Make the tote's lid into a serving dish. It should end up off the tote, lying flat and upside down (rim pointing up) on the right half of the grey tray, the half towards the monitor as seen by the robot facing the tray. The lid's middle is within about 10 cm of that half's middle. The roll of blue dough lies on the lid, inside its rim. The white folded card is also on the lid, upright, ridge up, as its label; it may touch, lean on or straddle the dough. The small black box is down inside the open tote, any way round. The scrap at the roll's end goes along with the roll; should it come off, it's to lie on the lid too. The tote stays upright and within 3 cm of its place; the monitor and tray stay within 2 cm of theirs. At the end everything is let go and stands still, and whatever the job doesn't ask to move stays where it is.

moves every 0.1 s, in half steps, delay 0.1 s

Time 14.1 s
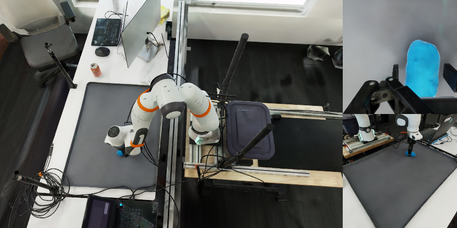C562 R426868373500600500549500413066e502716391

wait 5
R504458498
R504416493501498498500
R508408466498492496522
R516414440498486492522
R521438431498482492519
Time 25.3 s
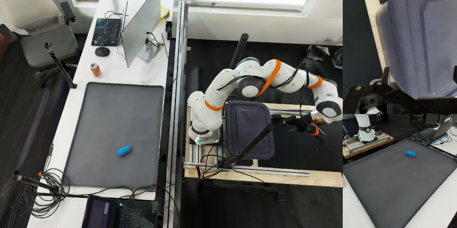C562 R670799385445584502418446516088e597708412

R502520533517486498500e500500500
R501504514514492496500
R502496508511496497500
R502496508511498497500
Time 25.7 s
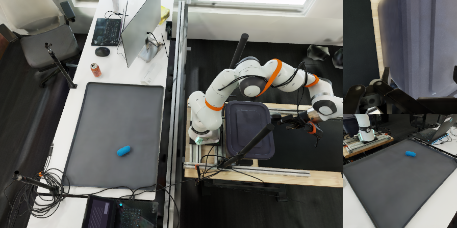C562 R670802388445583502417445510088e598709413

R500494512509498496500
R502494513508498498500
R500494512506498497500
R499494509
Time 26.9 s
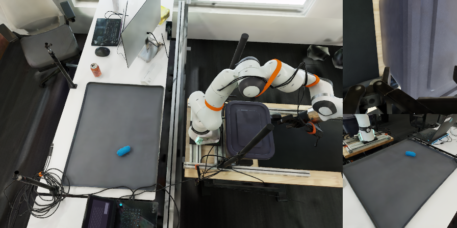C562 R670801390446584505416446507088e597708412

hold
hold
R486524501500500500469
R471546502500500500469
R461558503499500502471
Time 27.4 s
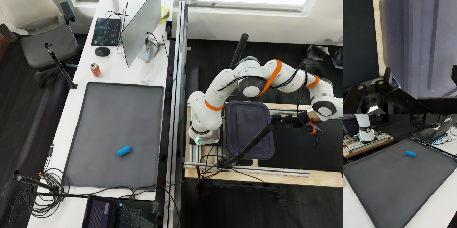C562 R670803389446584505416446507080e597708412

R459558504499500502481
R460548505499500502491
R467536504
R473526503
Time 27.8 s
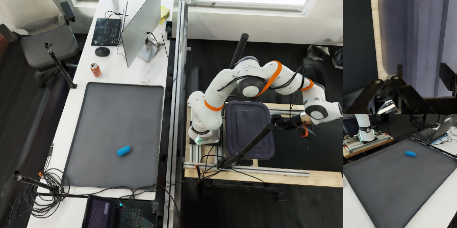C562 R665811390445584505417445507056e596707412

R477520503
R483516502
R486510501
R488510500
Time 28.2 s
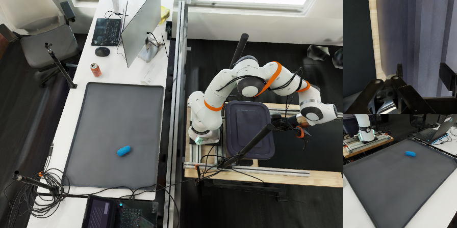C562 R662815390445584506417445506056e595707412

R488508500
R488510500
R488510500
R491506499
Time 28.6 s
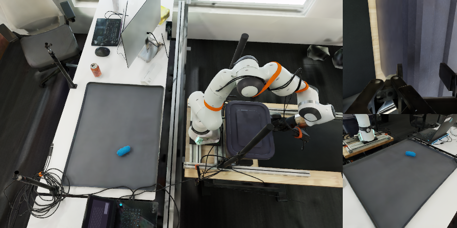C562 R661817390446584506417445506056e594706412

R494502499
R497498498
R497498498
R497498498496498500460
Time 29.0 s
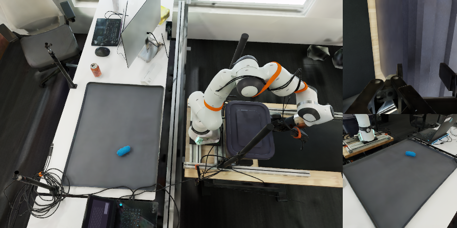C562 R660818391446584506417445506056e594706412

R496498495496500500460
R497498494496500500460
R499498495497500501460
R499498495497500501467
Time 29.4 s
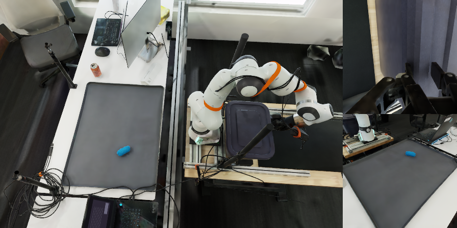C562 R660818391446584505416446506033e593706412

R499500495499500502468
R500498496499500502468
R500500496500500500468
R500500496
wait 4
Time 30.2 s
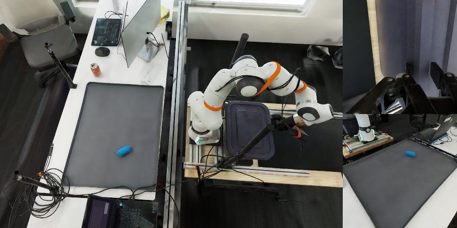C562 R660818390446584505416446507032e593706412

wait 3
R501486498
R503474499
R503450499500500504490
R504428500499500509490
R502430504501500510490
R500440507502500508490
R498462508501500505490
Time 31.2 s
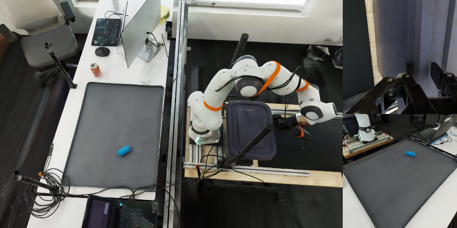C562 R661811389445583504417445507032e593706412

R494478510501500505490
R491484511503502506490
R493484512503502506490
R496486511
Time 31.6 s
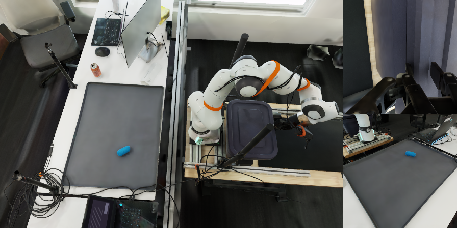C562 R661810389444583504417444507032e592705412

R501490510
R502496508
R503500506
R501504505
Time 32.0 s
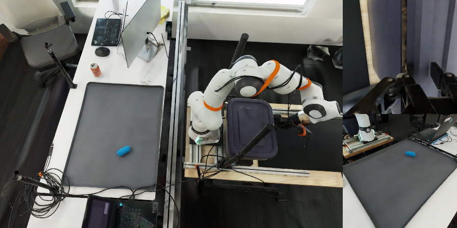C562 R660808389443582504418443506032e592705412

R501504505
R502504504
R501504503
R502504501
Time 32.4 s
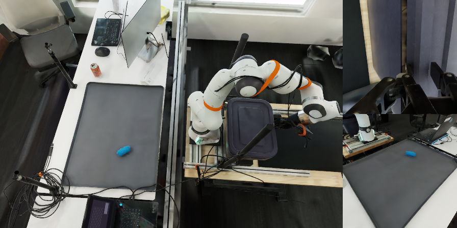C562 R660808390443582505418443507032e592705412

hold
R501504498
R501504498
R502502497
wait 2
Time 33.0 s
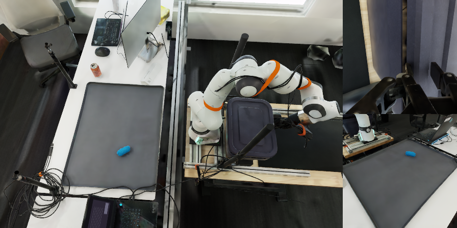C562 R660808390443582505419442507032e593706412

hold
hold
hold
hold
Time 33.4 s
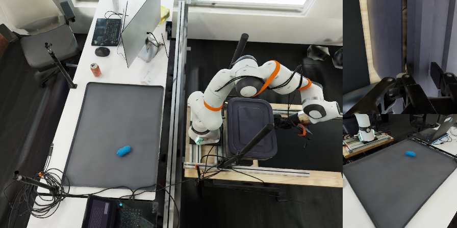C562 R660808390443582505418443507032e593706412

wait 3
R523504497
R549506496
R569508494
R579510491
R571516490
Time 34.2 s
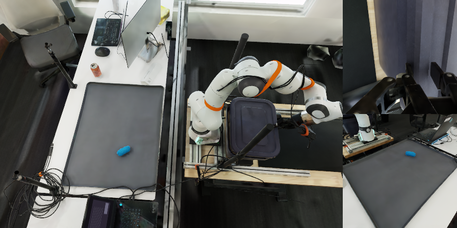C562 R666809390444583506418444508032e597708413

R560522488500496504490
R540528491500496504490
R526530492500496504490
R513524494
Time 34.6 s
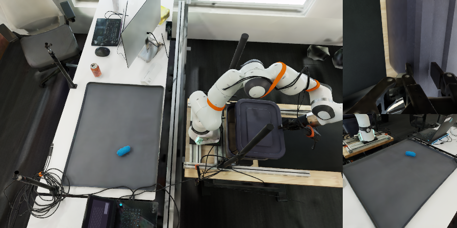C562 R674813390443582505418443508032e605715415

R505516496
R506510497503496499530
R507508495504496498530
R507508495504496498530
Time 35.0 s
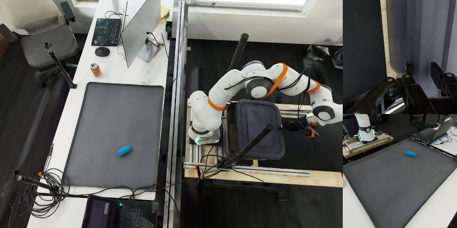C562 R675815390441581505420441508036e608717415

R506506494502496497523
R505504496501498498514
R506504497501498498505
R506504497
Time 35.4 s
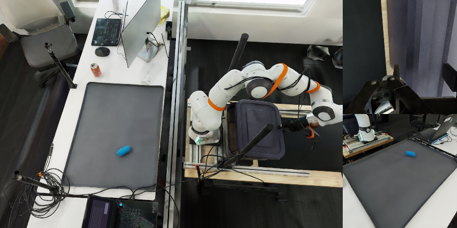C562 R675815389441581505420441507063e608717415

R505504496
R504504498
R504502498
hold
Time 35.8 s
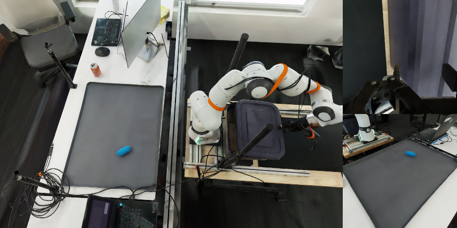C562 R676815389441581505420441507063e610719415

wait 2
R493504500500500512500
R483506502503500527500
R473508503504500541500
R471510502503500550500
R475512499503498550500
R479508500502498548500
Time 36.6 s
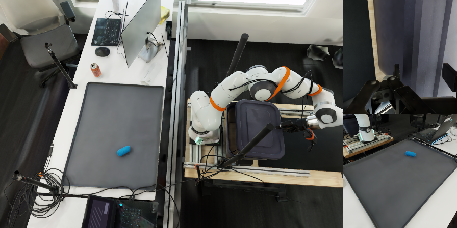C562 R671816390429570507430428505063e616725415

R486502501502498540500e564596500
R487496502501498538500e556592500
R488492500500498537500
R488488500500498537500
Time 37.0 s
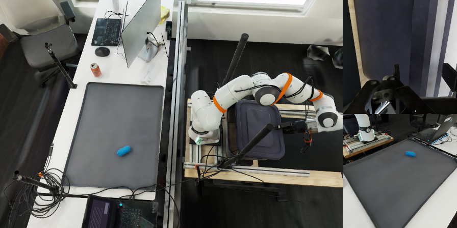C562 R668819390416554508446416503063e624737414

R492488498498500527500
R498488496497500517500
R502484497498500508500
R503480499
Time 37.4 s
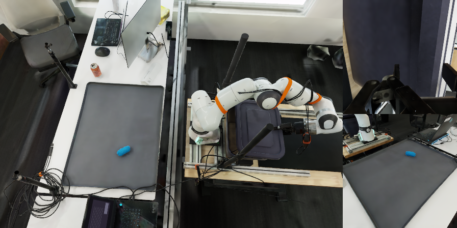C562 R666820390410544507456410503063e628745413

R502480501
R499480502
R497484501
R498488499
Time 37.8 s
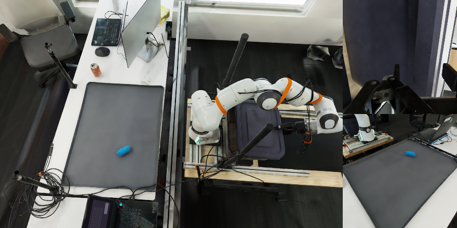C562 R667819390410543507457410502063e629746413

R497494498
hold
hold
hold
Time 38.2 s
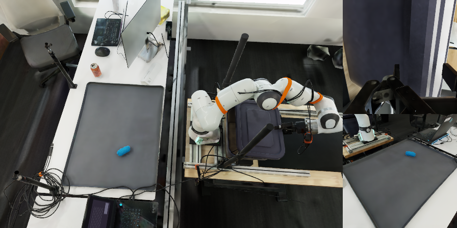C562 R667818390410543508457410503063e629746413

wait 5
R500500500499500502460
R500500500499500502460
R500500500499500502460
R500500500500500500460
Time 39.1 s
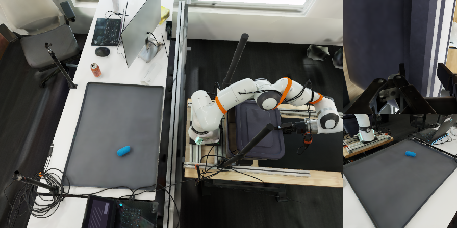C562 R666818390409542508458409503041e629746413

R503500499500500500460
R505510499499498497465
R505512499499498497465
R505512499499498497466
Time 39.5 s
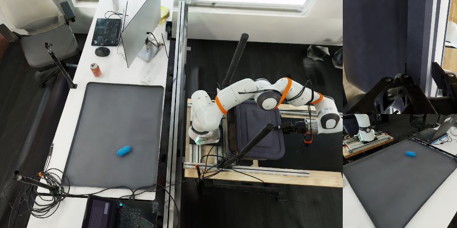C562 R666816390409541508459409504035e629746413

R505512499
R505512499
R505512499
R505512499
R498480499500498496490
R493446500501498494490
R486414501500500493490
R478388501502500492490
R473370503503500490468
R466364503503502490471
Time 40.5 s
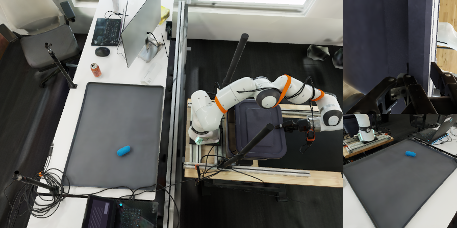C562 R666808390410543506457410505028e627742413

R466352503504502486473
R460340505503502483474
R465328505503502474475
R465366508505502480476
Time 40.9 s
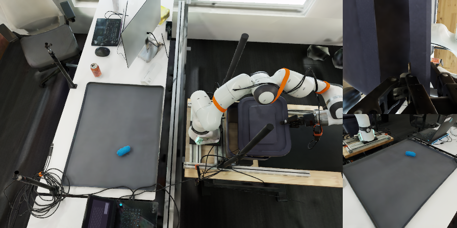C562 R666791389414551505449414506023e621732414

R468362507503502474478
R475360507502504469479
R485350503500504461480
R495338501499502453480
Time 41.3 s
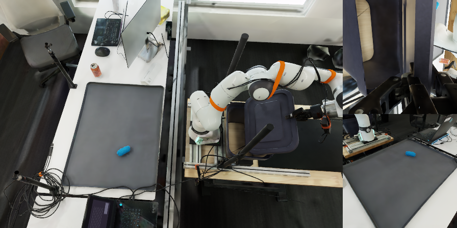C562 R666773390423564505437423505020e612721413

R504332498498502448490
R498374496499502462490
R490420497500502477490
R486464496501502491490
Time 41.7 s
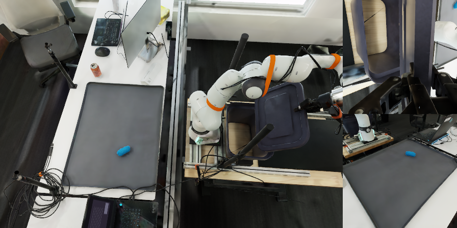C562 R668752390440580504421440506020e603712411

R487490495
R487496495
R486496496
R486492496
